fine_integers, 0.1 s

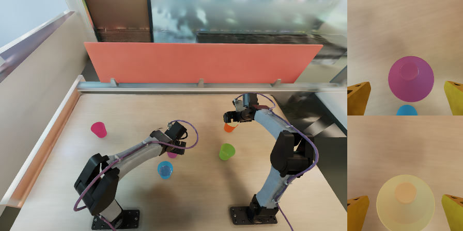R 487 -323 119, 51 4 -86, 9 -100 0, 92. L 310 62 122, 45 -13 -88, -28 -96 0, 93. Camera -59 80 827, 63 -4 -78, -3 -100 3
48746,-32308,11910,-30085,-1321,-8290,9185,31013,6181,12204,29588,-4165,7374,9300

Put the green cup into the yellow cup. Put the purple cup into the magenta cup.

46149,-31565,15645,-30298,-1199,-7584,9300,31286,5748,11342,29653,-4016,7675,9300
